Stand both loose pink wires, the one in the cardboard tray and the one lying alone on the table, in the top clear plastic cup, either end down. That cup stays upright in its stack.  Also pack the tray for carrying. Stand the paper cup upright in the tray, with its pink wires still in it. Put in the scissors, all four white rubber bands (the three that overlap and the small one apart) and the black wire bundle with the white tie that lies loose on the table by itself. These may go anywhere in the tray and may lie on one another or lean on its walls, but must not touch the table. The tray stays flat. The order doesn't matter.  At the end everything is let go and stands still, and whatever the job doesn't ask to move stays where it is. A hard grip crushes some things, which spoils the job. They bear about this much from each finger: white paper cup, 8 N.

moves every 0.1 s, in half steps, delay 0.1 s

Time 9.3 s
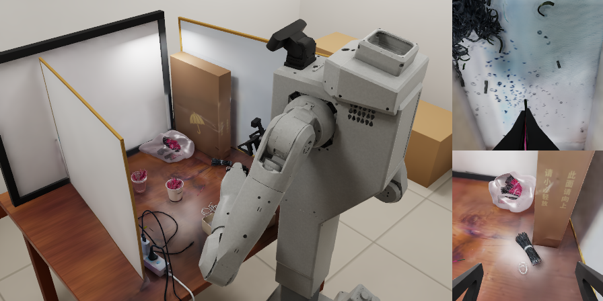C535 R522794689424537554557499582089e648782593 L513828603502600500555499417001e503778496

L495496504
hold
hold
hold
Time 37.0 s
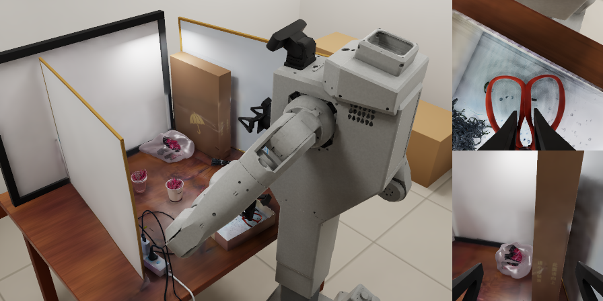C535 R522758689418495557558499582089e651781593 L527831603526596488460500408016e476764509

L491506511501500502514
L499500508500502500513
L504500505502502499509
L505498506
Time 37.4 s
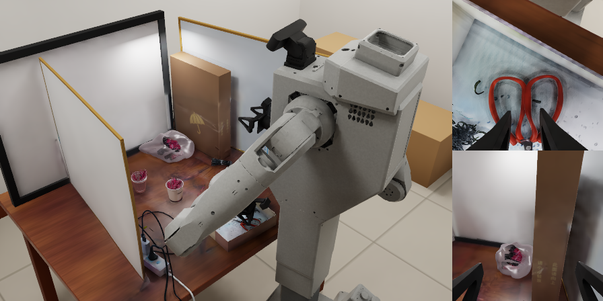C535 R522758689418495557558499582089e651781593 L526833604526596488460499408028e476764509

L504498505
L502500503
L502500503
L502500503
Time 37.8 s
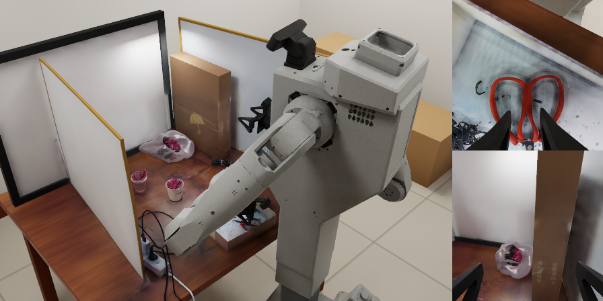C535 R522758689418495557558499582089e651781593 L526833604526596488460499408028e476764509

hold
hold
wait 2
L498474501
L497450502
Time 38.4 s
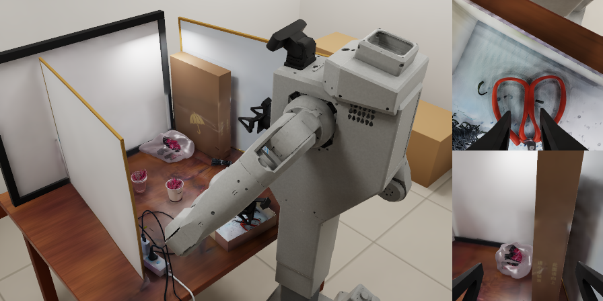C535 R522758689418495557558499582089e651781593 L526833604526596488459500409028e475763510

L473428517505516506500
L446420531509530513500
L421438547513540518540e437444546
L408458554516544518540e435438547
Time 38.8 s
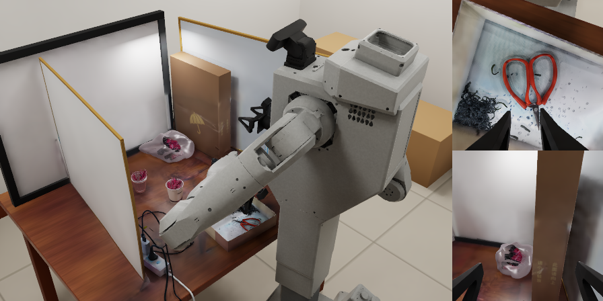C535 R522758689418495557558499582089e651781593 L521820608520597489447501415035e470759514

L395482556516552518540e443440541
L381496561516554518527e453448534
L382520556512548516515
L395538549511544512505
